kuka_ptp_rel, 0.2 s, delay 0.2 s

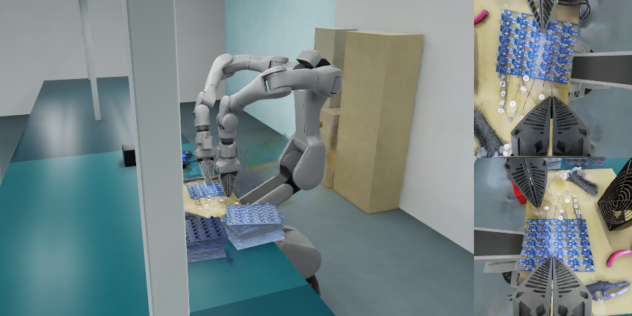R joints 15 -51 -128 -108 56 -28 28, 460 -82 19, 4 42 -91, 100 -8 0, 0. L joints -19 29 122 -109 -72 61 -19, 424 99 28, 0 0 -100, -100 -8 0, 1. Camera 961 1687 809, -32 -88 -34, -94 34 0

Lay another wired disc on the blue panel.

L: PTP_REL {A1 -0.80, A2 -0.54, A3 1.12, A4 0.13, A5 -0.98, A6 -0.93, A7 0.40}
L: GRIP(1.8)
